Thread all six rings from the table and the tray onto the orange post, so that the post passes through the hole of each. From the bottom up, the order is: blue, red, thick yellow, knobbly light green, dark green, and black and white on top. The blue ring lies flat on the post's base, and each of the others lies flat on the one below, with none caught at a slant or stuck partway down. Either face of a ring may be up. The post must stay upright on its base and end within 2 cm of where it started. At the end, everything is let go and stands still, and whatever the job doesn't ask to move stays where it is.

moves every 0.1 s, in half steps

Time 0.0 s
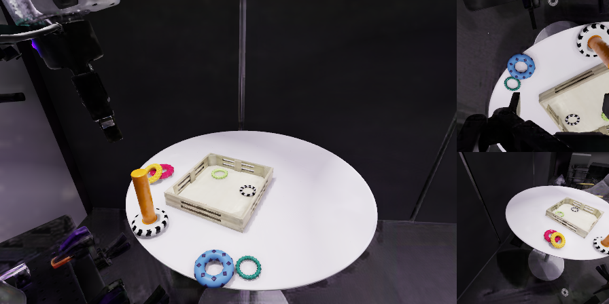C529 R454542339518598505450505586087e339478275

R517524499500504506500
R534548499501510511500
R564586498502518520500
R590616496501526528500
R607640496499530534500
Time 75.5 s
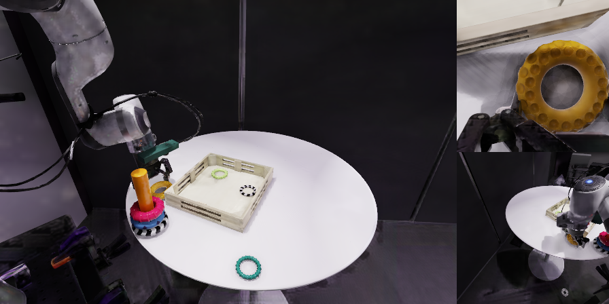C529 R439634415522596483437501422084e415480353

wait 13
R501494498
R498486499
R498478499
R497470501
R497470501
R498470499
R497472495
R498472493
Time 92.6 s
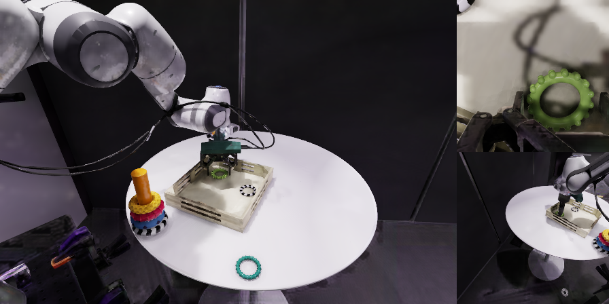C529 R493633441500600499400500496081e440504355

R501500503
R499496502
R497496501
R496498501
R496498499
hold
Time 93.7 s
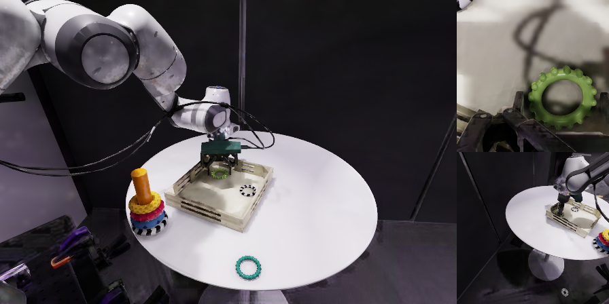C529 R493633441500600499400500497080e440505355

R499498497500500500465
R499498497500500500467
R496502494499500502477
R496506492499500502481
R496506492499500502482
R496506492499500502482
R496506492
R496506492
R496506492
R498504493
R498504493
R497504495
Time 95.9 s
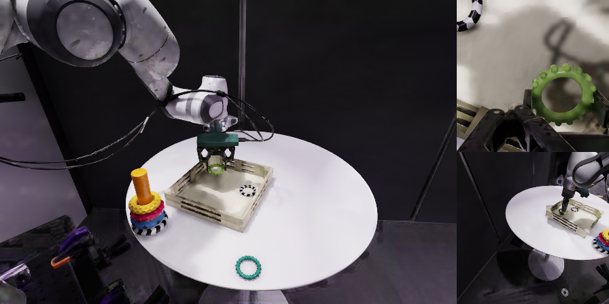C529 R489621435499600500400499497065e436493349

R395344372
R390352362
R391358360
R395362359
R398362363504498495490
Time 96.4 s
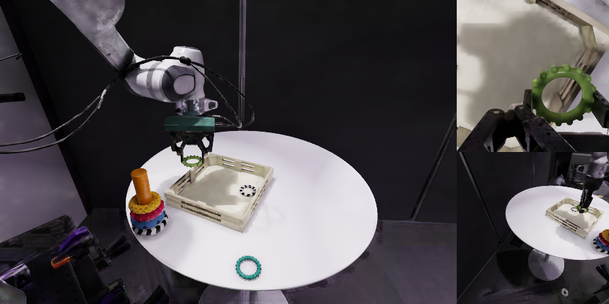C529 R472601415497600497400497498065e420470333

R400362365504498493490
R400362365504496493490
R398364365504496493490
R397390366504496493490
R397416366504496493490
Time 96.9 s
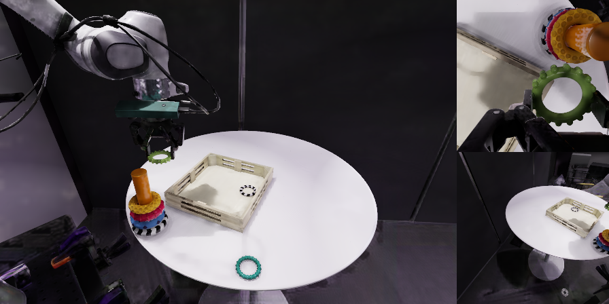C529 R453582387497600497400497499065e385457315

R418464399506496494490
R437498435506494494490
R463502473508494494490
R484496505509494497490
R497484522511494497490
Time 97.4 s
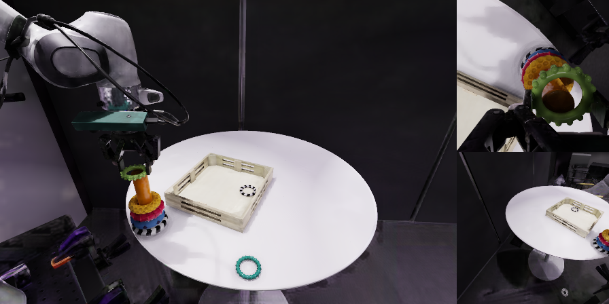C529 R443584372499600494400499499065e367458306

R504476533511494497490
R505472535511494497490
R505472535511494497490
R502474530509496497490
R503478522507498498490
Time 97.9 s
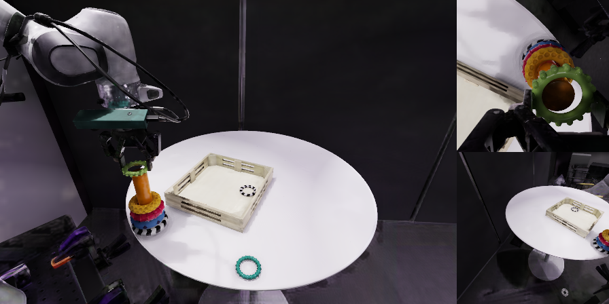C529 R443582375500600498400500497065e367459305

R503486511
R501494504
hold
R499504497
R499504497
R499504497
R499504497
R499504497
R499504497
R499504497
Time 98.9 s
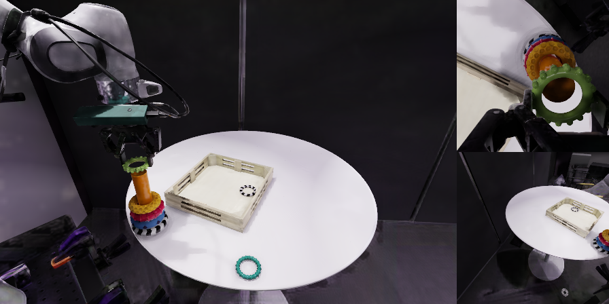C529 R444580377500600500400500497065e366459305

hold
hold
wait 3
R503510503
R506520506
R508534507
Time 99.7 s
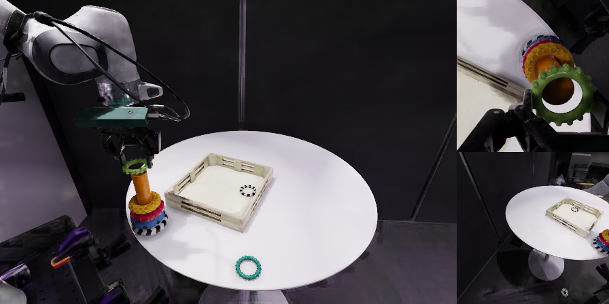C529 R443582376499600499400499497065e368458306

R509542509
R511552510
R510558508
R509570505
R508580503
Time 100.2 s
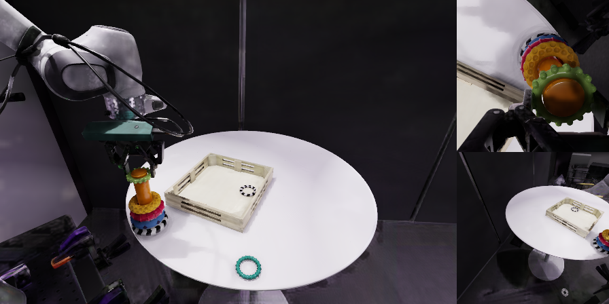C529 R443590378498600500400498497065e375457310

R507576498
R506568496
R508544496
R507526498498500493490
R508510501498500493515
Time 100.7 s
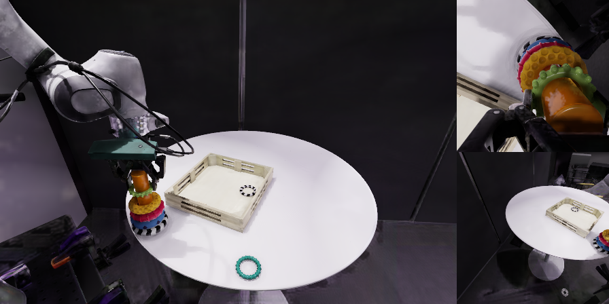C529 R443600377496600500400496497065e383457314

R508504501499500491515
R510502501501502492515
R510502501501502492508
R507504498500500494500
R504504495
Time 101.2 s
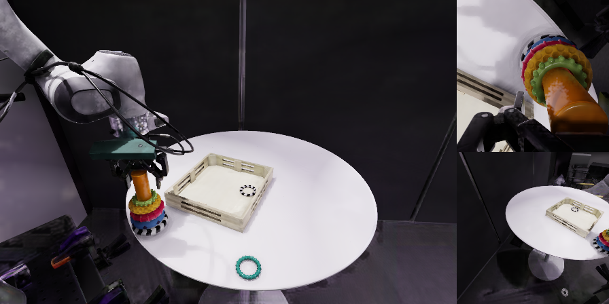C529 R444600377499600500400499497080e383457315

R501502496
hold
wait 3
R500472500
R500444500
R500396500
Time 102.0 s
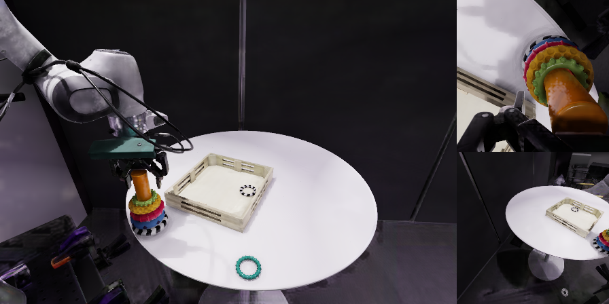C529 R444599377501600500400501497079e382457314

R496354499
R523346487
R545356473
R577426452503494505500
R604492436502490507500
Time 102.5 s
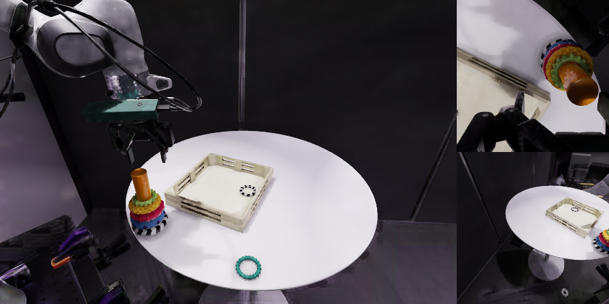C529 R454577372504600500400504498079e369458306

R621550429499490508500
R630584434499490510500
R635600442501490509500
R638604447501490509500
R642604446501490509500
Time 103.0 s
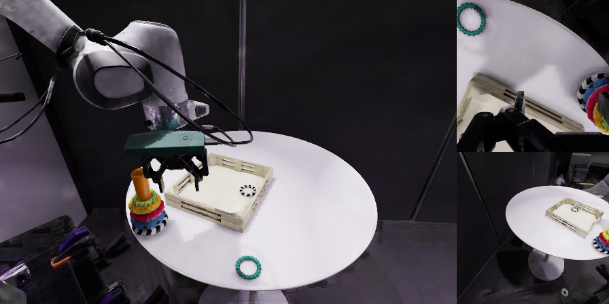C529 R476589357503600499400503496079e389457311

R645602445502490507500
R647602446502490507500
R647604444500490506500
R645602445501490504500
R640600446501490504500
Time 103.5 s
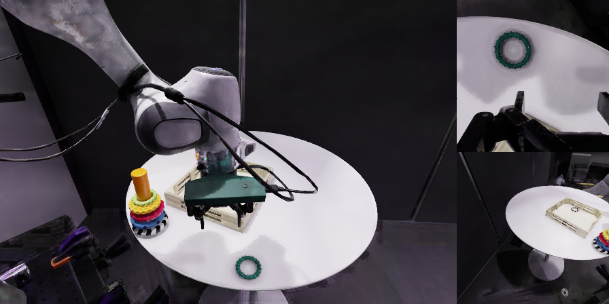C529 R500606345501600500400501493079e415463315

R618586455501490504500
R598572465499490504500
R565548482499492502500
R540528494499492502500
R521514501499492502500
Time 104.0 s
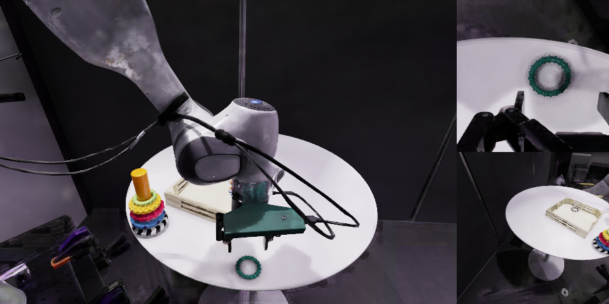C529 R513616340500600500400500492079e430471316

R513506500499494502500
R509504499499494502500
R505504497499494502500
R503506497
R501506498
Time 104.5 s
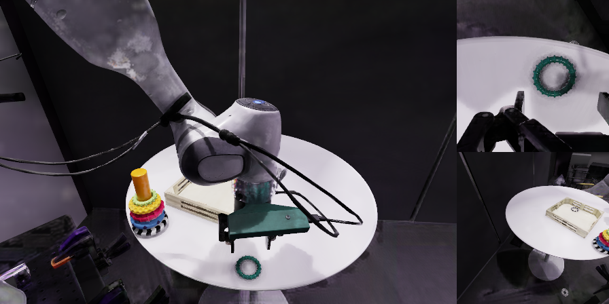C529 R515616340501600500401501490079e431472316

R501504498
hold
hold
R497498503
R497498503
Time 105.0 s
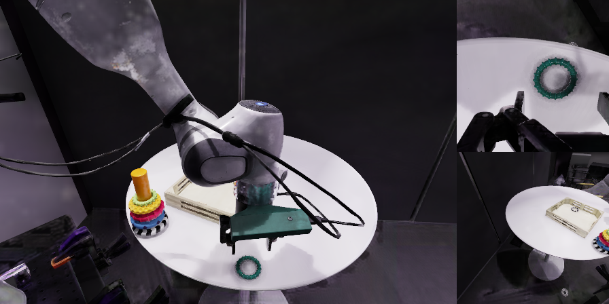C529 R515616339500600499401500488079e432472316

R497498503
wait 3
R497522501
R496548501
R496570501
R497584503
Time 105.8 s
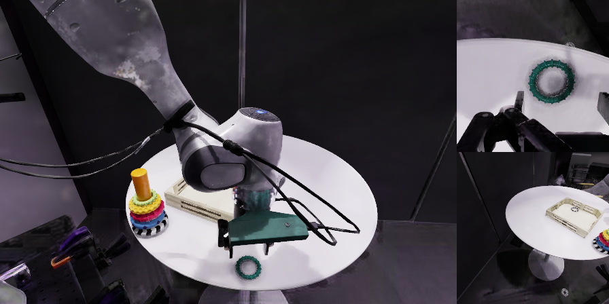C529 R514620339498600499401498489079e434474317

R503576503
R507560504
R513546504
R515536505
R513524504
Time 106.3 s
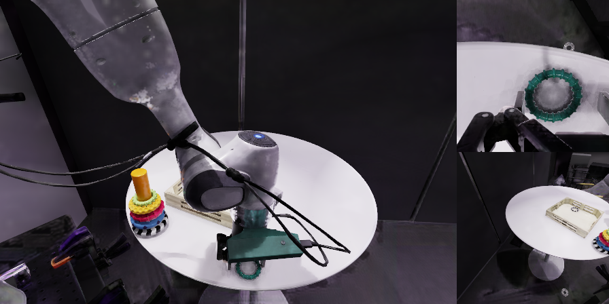C529 R512631339497600499401497489079e440479318

R511516504
R511510504
R511506504
R509504505
R507504504
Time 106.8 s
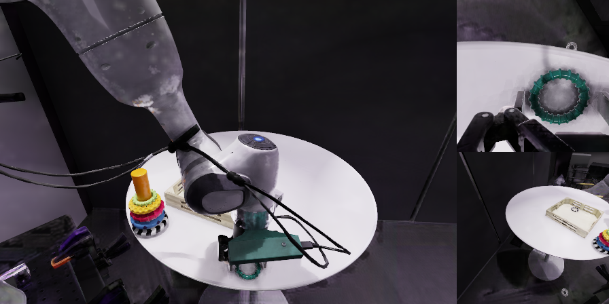C529 R514632340499600500401499489079e441480318

R504504501
hold
hold
hold
hold
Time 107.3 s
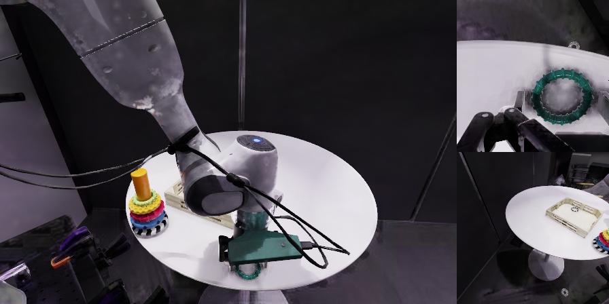C529 R514633340500600500401500489079e441481319

hold
R498498499500500500463
R498498499500500500463
R498498499500500500465
R498498499500500500475
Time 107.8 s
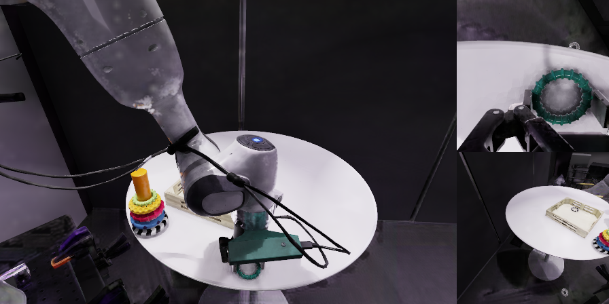C529 R514633340500600500401500489065e441481319

R498498499500500500477
R498498499500500500477
R498498499500500500477
hold
R489474503
R480452508500496500490
R447422527500488500490
R412398542499482502490
R377380554499476504490
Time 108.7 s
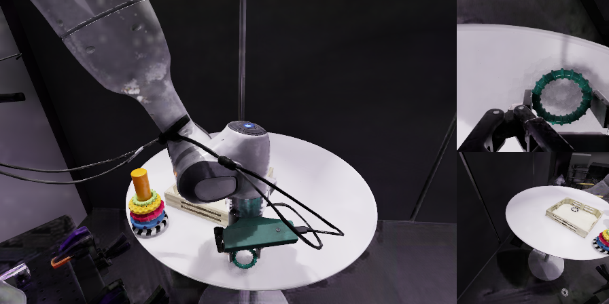C529 R510625344501600500401501484065e434475318

R356368557499474504490
R347364554499472504490
R344364551499470504490
R344366549499470504490
R346366550501470503490
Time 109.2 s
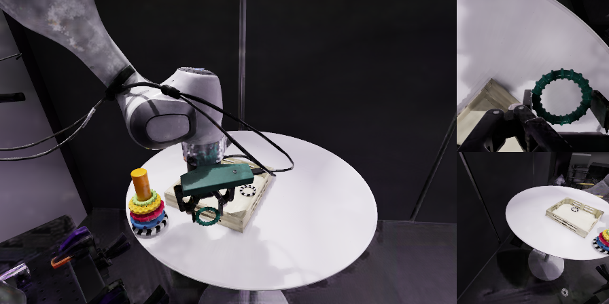C529 R487603357500600499405500468065e409461316

R348368550501470503490
R350368551501470503490
R349372553503468503490
R349376555504468501490
R348408557504468501490
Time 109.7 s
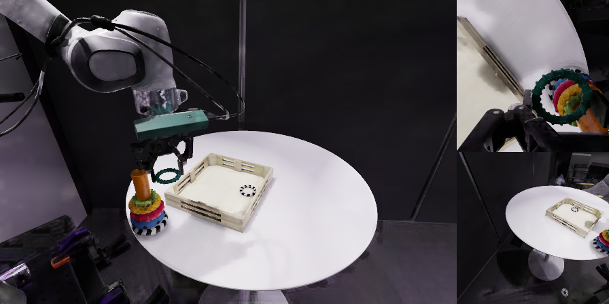C529 R465584368500600498411499454065e381457310

R348438557504468501490
R379488542503474503490
R411526527503482505490
R447530512502490507490
R474522508504496506490
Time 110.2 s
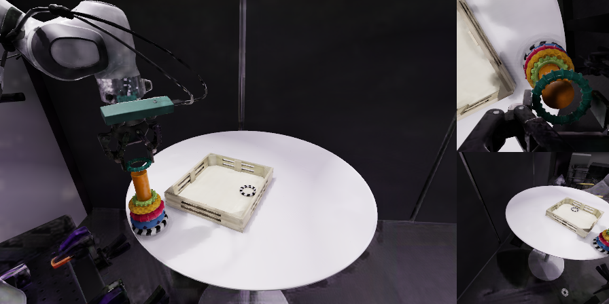C529 R444580374501600497419499442065e368458303

R488510511507498504490
R491504514507498504490
R491502514507498504490
R493500515505496504490
R494500513505496504490
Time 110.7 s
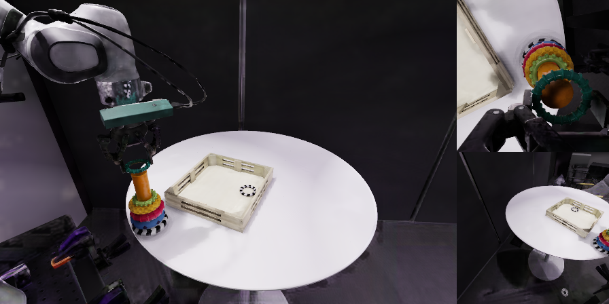C529 R444581375500600499419499442065e368458303

R495500509
R497500508
R499500504
hold
hold
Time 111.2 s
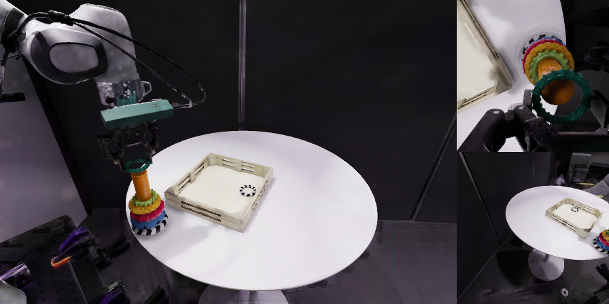C529 R443581376499600500419499441065e368458304

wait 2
R503510505
R506522508
R506534508
R504544506
R503552503
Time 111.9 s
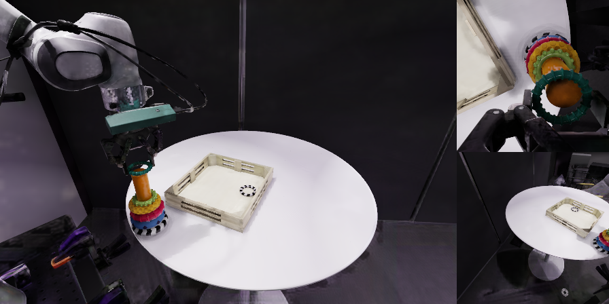C529 R444585378499600501420500440065e372458306

R503556499
R501566496
R503576492
R501570490
R500562487
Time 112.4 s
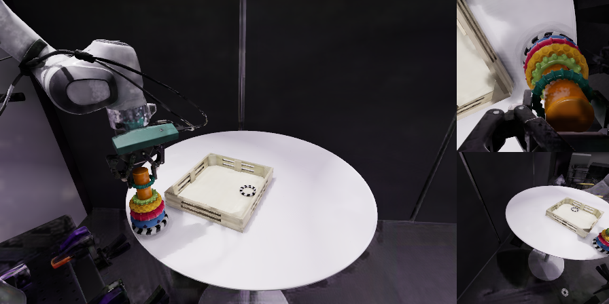C529 R443596378498600502420500440065e380457312

R502540488
R504522489
R506508489495502496514
R506502489496502494510
R506500489496502494510
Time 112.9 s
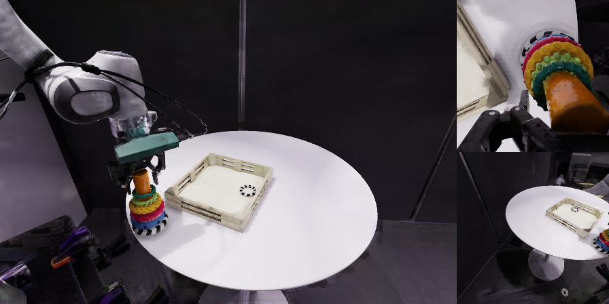C529 R443600378497600502420499440071e384457314

R506500487496504494500
R506500487
R506500489
R503500492
R501498496
